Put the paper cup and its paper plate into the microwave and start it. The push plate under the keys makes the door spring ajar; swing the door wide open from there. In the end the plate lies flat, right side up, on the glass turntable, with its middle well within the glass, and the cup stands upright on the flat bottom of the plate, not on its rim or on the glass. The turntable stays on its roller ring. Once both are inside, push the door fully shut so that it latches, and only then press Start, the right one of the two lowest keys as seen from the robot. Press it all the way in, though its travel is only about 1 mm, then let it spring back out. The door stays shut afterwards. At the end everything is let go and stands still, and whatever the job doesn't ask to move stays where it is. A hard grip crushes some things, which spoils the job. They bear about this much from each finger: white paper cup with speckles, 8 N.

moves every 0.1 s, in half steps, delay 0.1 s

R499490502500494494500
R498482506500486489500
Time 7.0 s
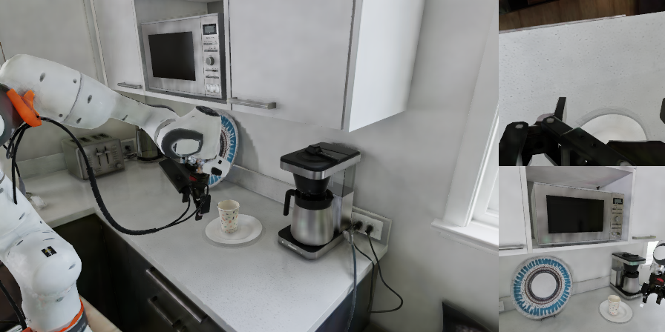C521 R452624468477597512443477579087e381524385

R498466510502474479488
R499450513503466471488
R501440513505460465483
R499434513506458462493
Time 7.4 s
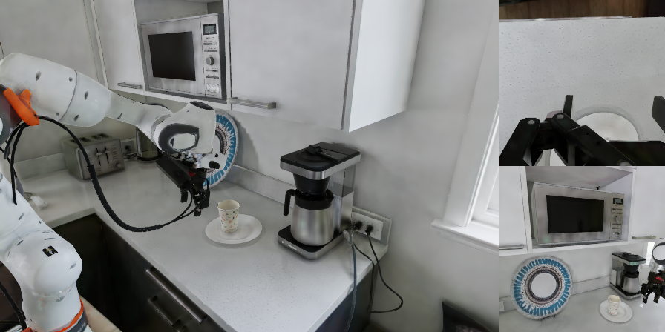C521 R452621470483598509432482571074e379524383

R499434513506458462487
R498436512506458462493
R498440510506458462487
R498444510506456462493
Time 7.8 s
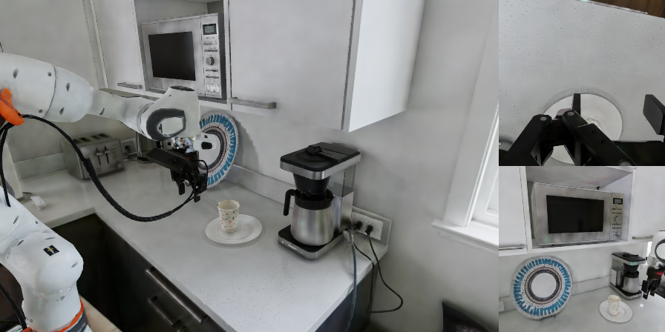C521 R452612473498600509417493556060e375525378

R496446509506456462487
R496446509506456462493
R496444509506456462487
R496444509504456461493
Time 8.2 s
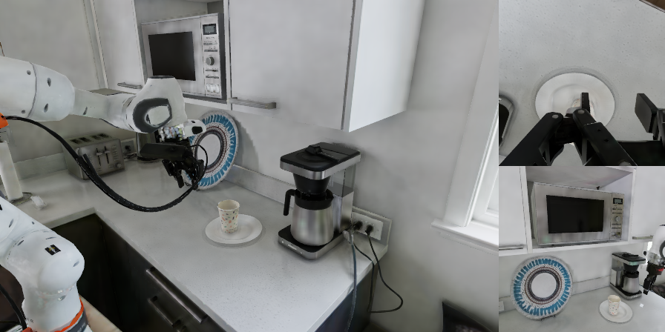C521 R451604476513598512407508537045e370527372

R496442509504456461486
R496442511504456461492
R496440511507456460486
R497438514507458460492
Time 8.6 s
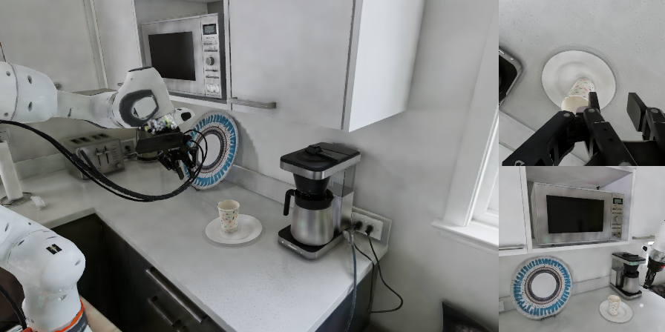C521 R451595478527595518404524517030e367529367

R497436514507458460485
R496434516507458460491
R497430518508458458484
R497430520508460458491
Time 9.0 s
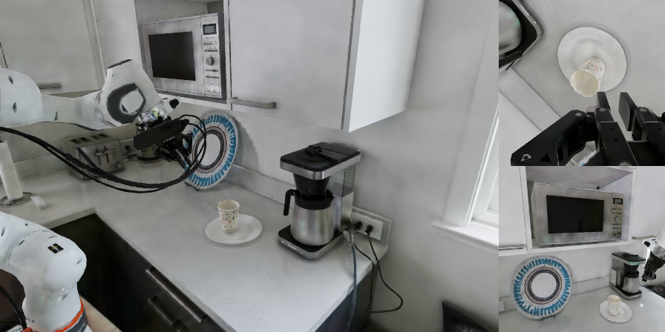C521 R451586482539588527409541499013e364532361

R498426523508462456489
R497424525508462456500
R498422527509464454500
R499418530509464454500
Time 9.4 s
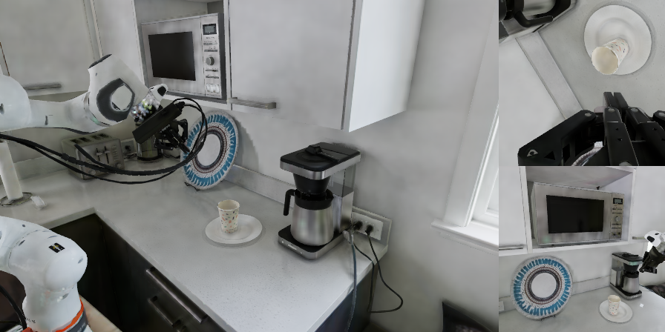C521 R451575486550578539421559485000e363535356

R500414532512466453500
R500412534512468453500
R502406539514470454500
R503402542516474453500
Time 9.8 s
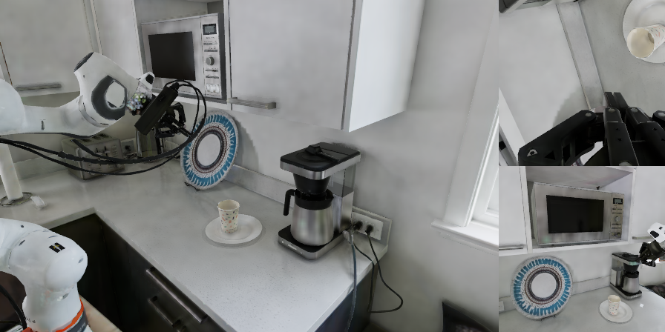C521 R452562492558563552439576477000e362536354

R509398544519476451500
R514394546519480451500
R517394551519480451500
R519394557519482451500
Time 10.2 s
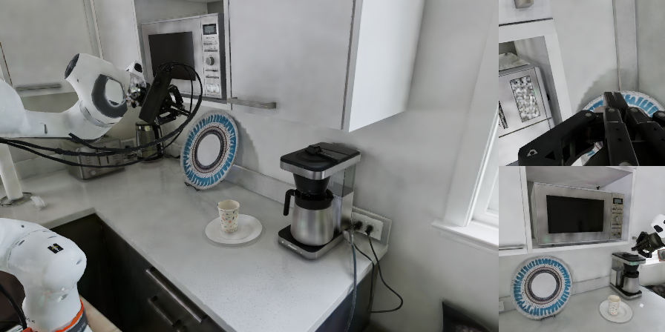C521 R452546499563542565461590480000e360536356

R521398557517484455500
R521404557518486460500
R517422550514488469500
R516438541511492476500
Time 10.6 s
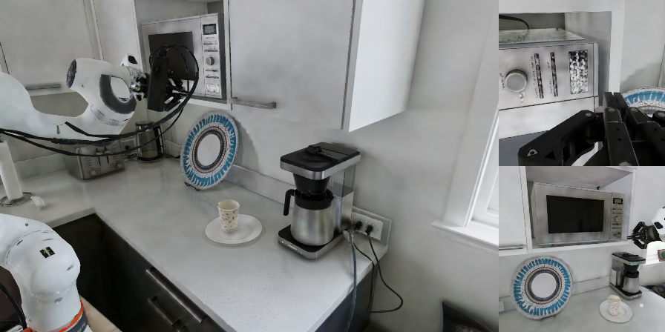C521 R453532505564521574483598486000e356533364

R513460528508494486500
R508474518505498491500
R504482512
R503486510
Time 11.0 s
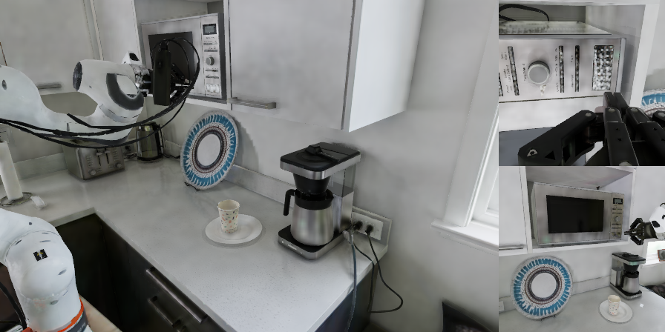C521 R454528509563515576490599489000e355531371

R502486507
R502488505
R505490504
R503494503
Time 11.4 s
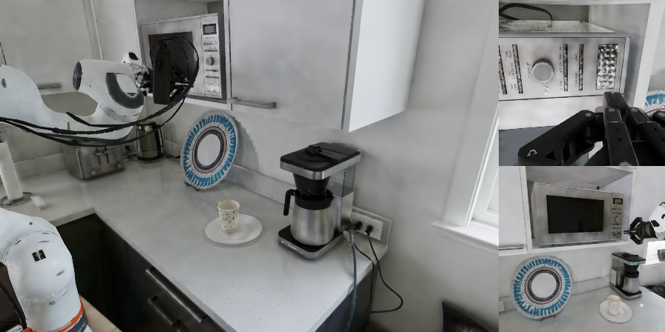C521 R454526509563514576491599490000e354531372

R503498503
hold
hold
hold
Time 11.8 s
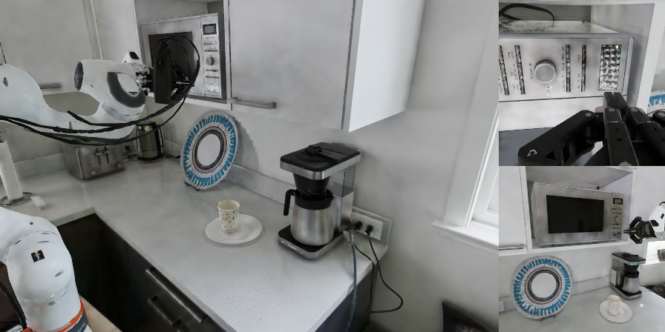C521 R455526510563513576492599490000e354531373

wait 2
R514506508
R530514516
R551522528501500498500
R567530539
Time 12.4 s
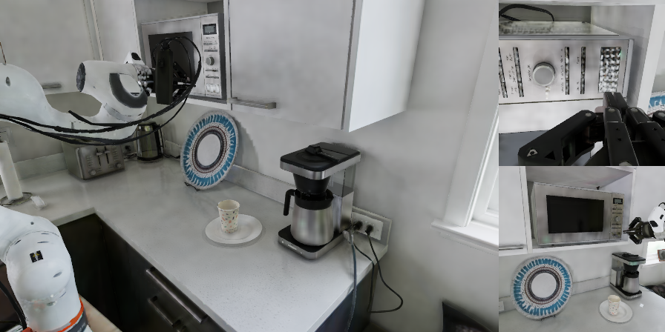C521 R457527511563513576492599490000e355530376

R569524544
R563516548
R541504537
R530494533
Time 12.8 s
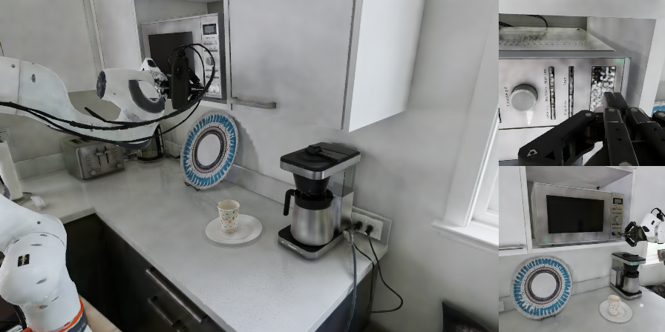C521 R466532516564513576493599489000e358527387

R525490531
R517490522
R517490522
R517492522
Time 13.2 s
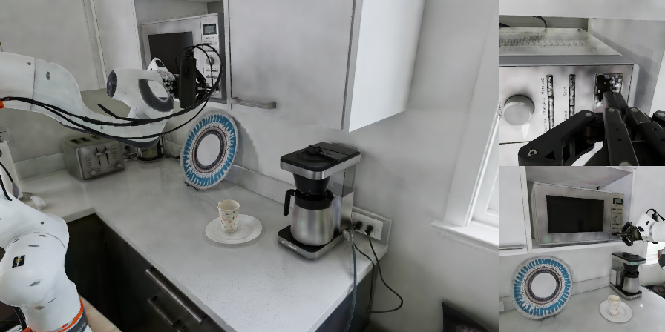C521 R470532520563513576493599489000e361526392

R516492519
R516494519
R519492522
R521492523
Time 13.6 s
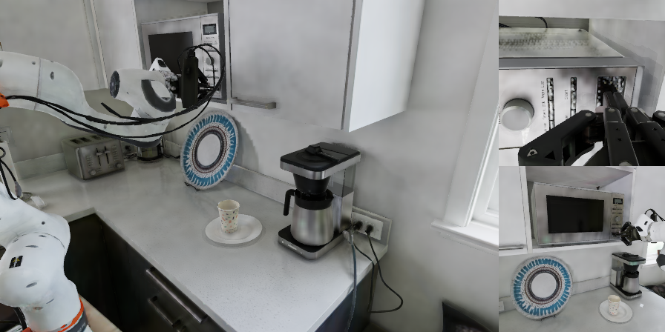C521 R471531521563512576493599490000e362526394

R524492526
R527492530
R527492530
R523494528
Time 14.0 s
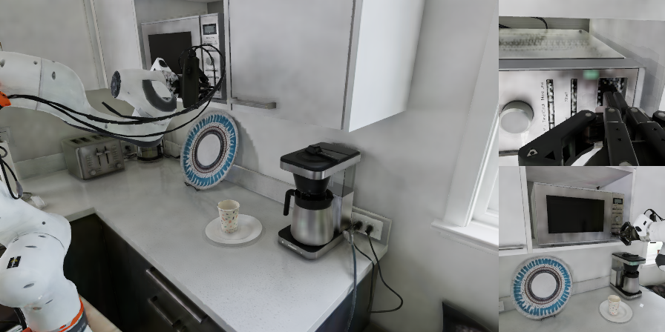C521 R472531522564512576493599490000e362526396

R519494522
R515492517
R511492515
R511492515
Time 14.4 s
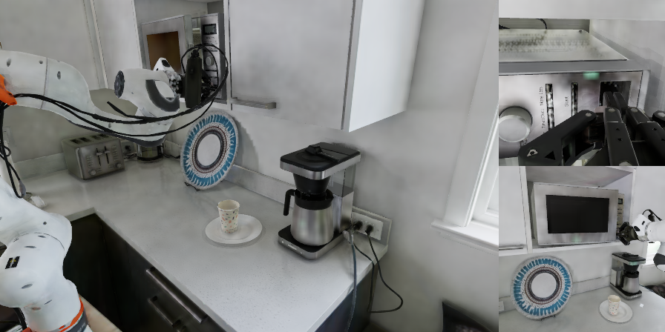C521 R473532523564512576492599491000e364526397

R511492515
R511492515
R511492515
R499494502
R485494488
R470496473497496501500
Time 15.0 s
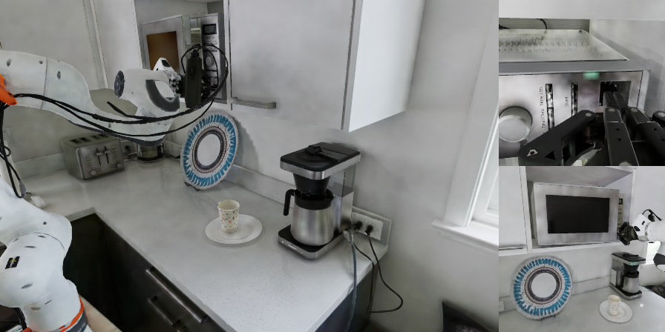C521 R473532523564512576492599491000e364526396

R456496459495494502500
R455492461492490503500
R468506473487488506500
R475506482486486508500
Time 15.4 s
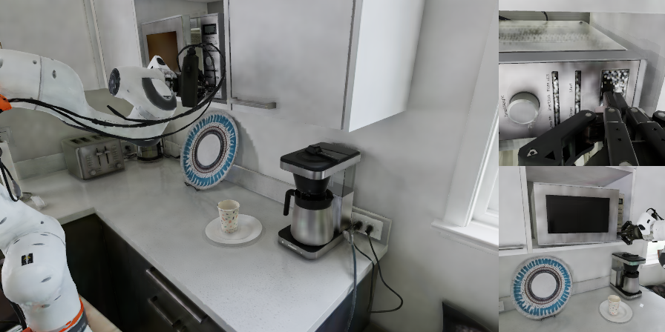C521 R468530520559513580491599490000e367525387

R481520493484482509500
R483520500483476506500
R484522502485476505500
R483522504484468507500
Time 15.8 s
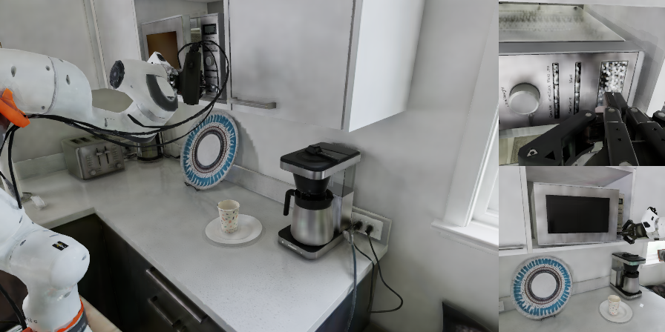C521 R466530520551519584490598484000e382526373

R479524509484460507500
R475526514484452507500
R468532522486454509500
R461538528487458510500
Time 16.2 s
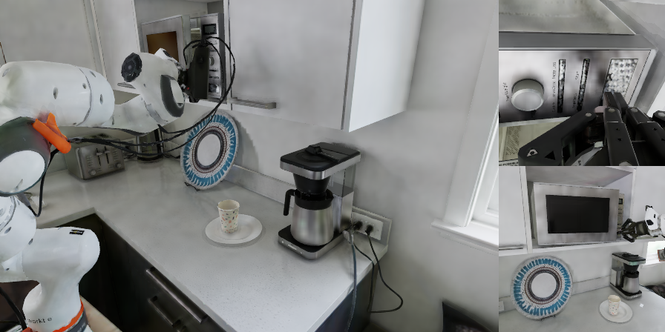C521 R465529521537522590494598479000e401532363

R454538530490468509500
R449536532491478507500
R444534517492486505500
R440532505490490505500
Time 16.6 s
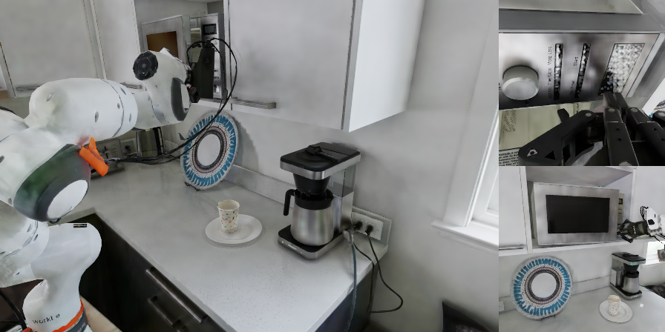C521 R461530524525523594495597477000e413538360

R433534489490496505500
R430536477489500506500
R420538463489508506500
R408540456488514508500
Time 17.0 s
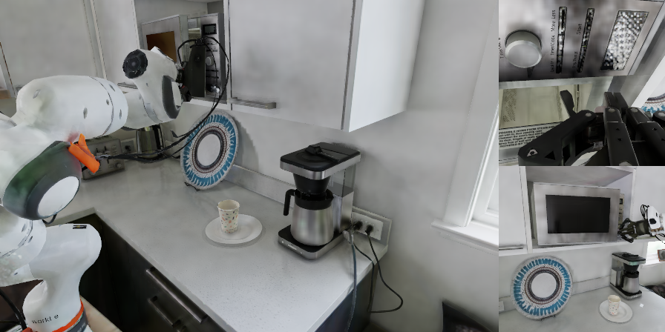C521 R454529523525524594495597477000e409537358

R426542465489510506500
R424544464487514506500
R425542462487520506500
R432538461490520505500
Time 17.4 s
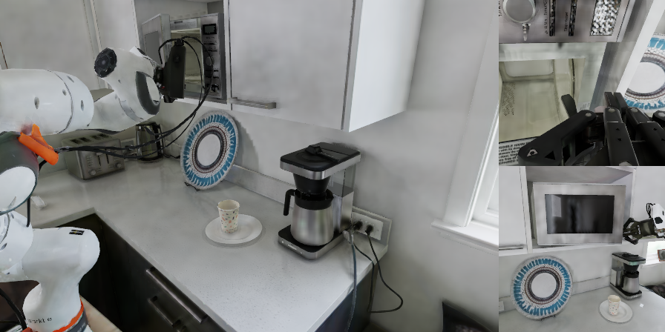C521 R443529519531526592492597476000e395535354

R422536457490522505500
R418536456492524505500
R408534454490526505500
R426534465492520503500
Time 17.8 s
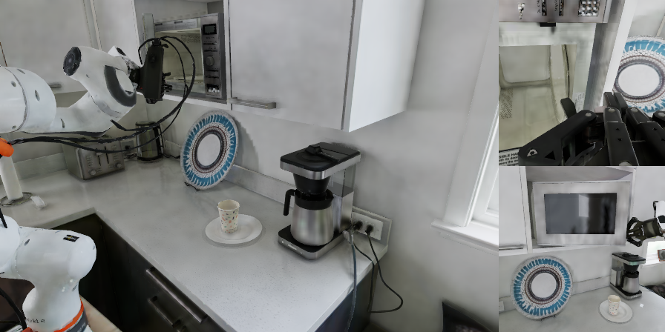C521 R433530514541527587488596476000e381535351

R422534470492518503500
R418532473493516502500
R410532472492518503500
R427532478493514502500
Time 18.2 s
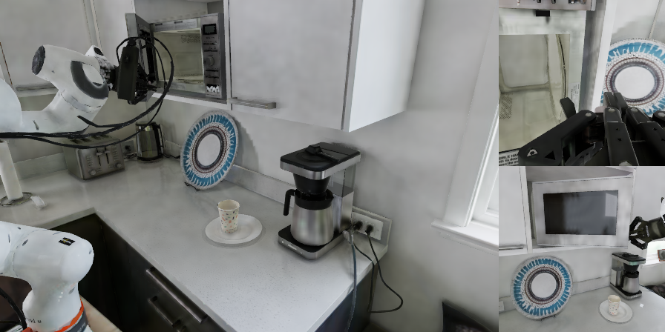C521 R422530510550528582485596476000e371538348

R423532483493510502500
R420532486494508504500
R411534487494508504500
R432534489494506504500
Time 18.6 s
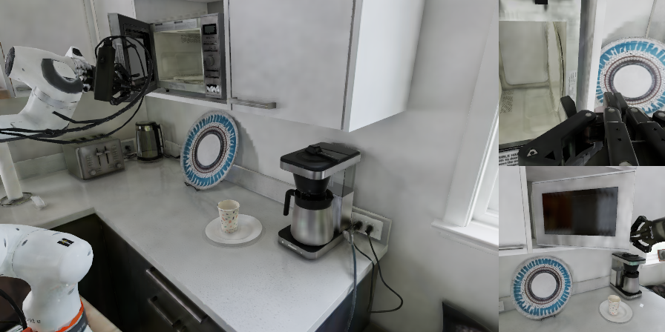C521 R410530508554527579484596478000e365541345

R429534494492502505500
R428532498491500507500
R416530500491498507500
R432528499491498507500
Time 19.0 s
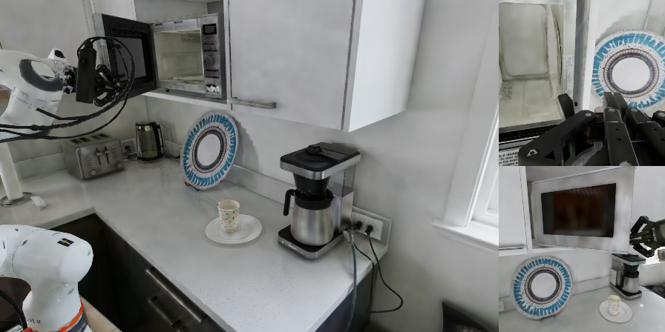C521 R398530508555527579485596478000e363543344

R426528504491494507500
R424526507491490507500
R412522511492488505500
R433520508493492506500
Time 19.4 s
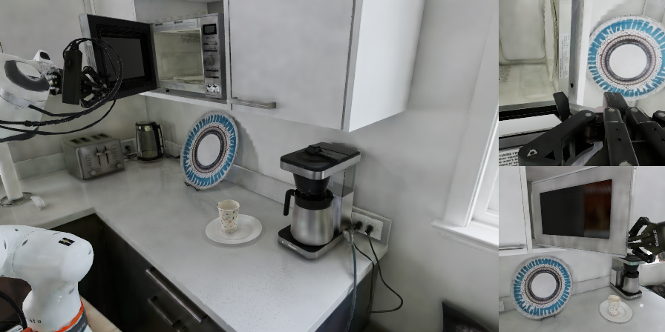C521 R387532509552527581486596477000e362543343

R431518512493490506500
R427516517491486507500
R414514523491482507500
R431512516493484508500
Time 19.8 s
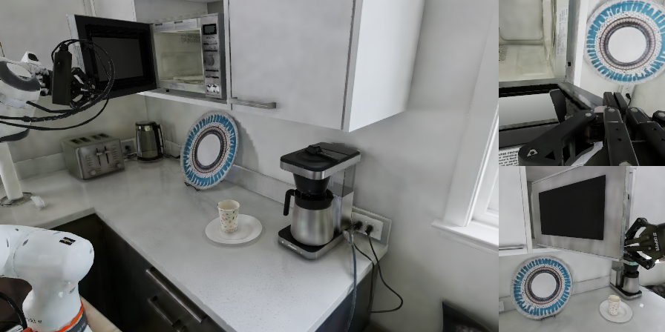C521 R376532512547527584488596476000e363542345

R429512522493482506500
R425512529493478506500
R424512531494476504500
R420512536494476504500
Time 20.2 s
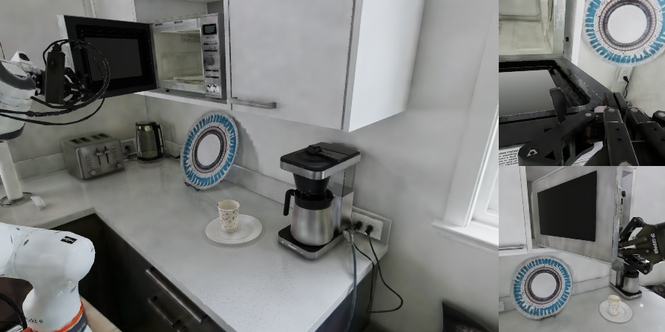C521 R365533515539528588489596474000e365540347

R424510535494478504500
R437508529494482504500
R444508528494486504500
R452506524494490504500
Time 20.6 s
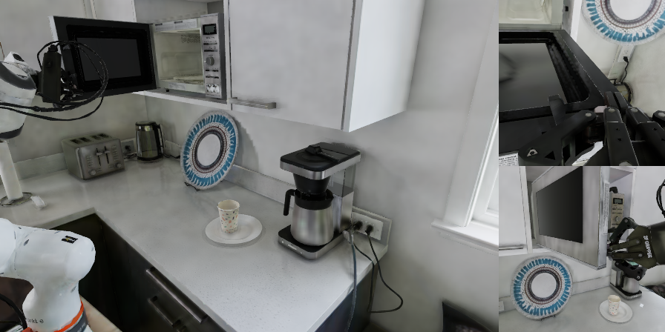C521 R356533520531528591491596473000e366537351

R456506519495494502500
R461506517495494502500
R474506511495498502500
R483504511
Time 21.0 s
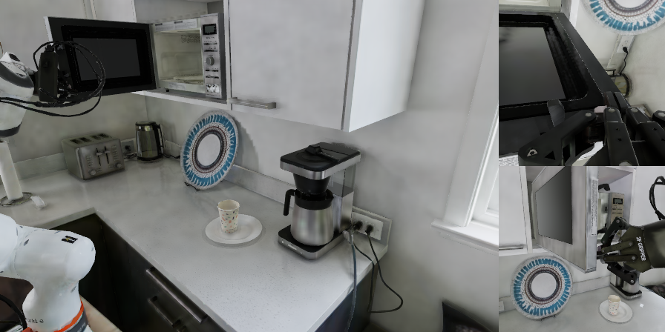C521 R350533523528529592492596472000e366535355

R486504509
R486504508
R484504507
R484504507
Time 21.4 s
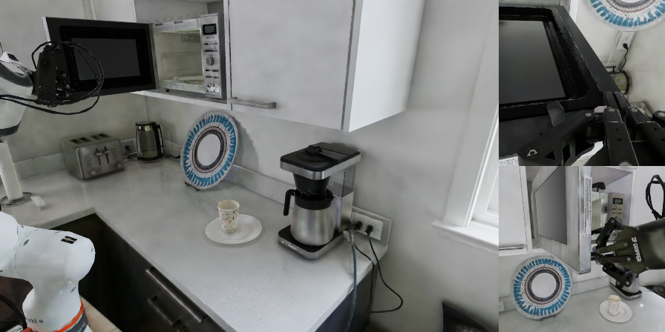C521 R347533525527529592492596472000e365534357

R490504505
R496504500
hold
R503504497
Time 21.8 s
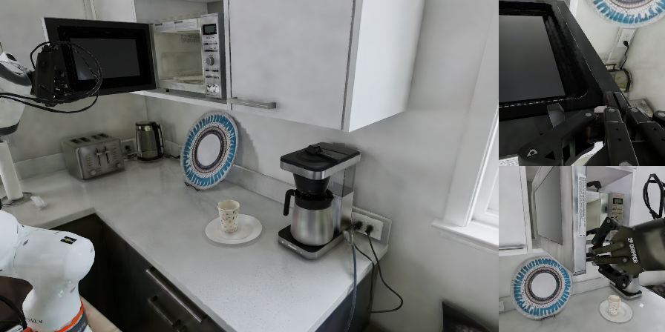C521 R345533526526529592492596472000e365533358

R504504495
R504504495
R504504495
R502504494
R501502496
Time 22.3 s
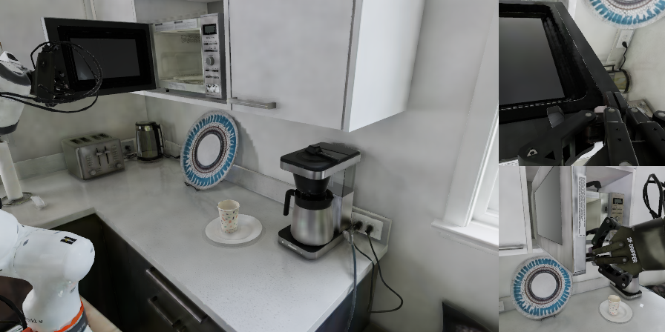C521 R345534526527530591491595471000e365533358

hold
hold
hold
hold
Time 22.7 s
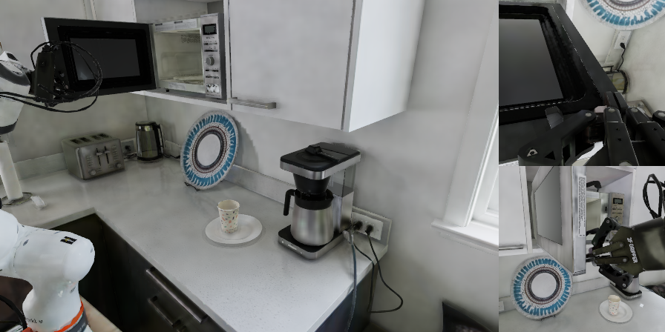C521 R345534526528531591491595470000e365533358

hold
R516506491499502502500
R534514483497506501500
R559526475497512503500
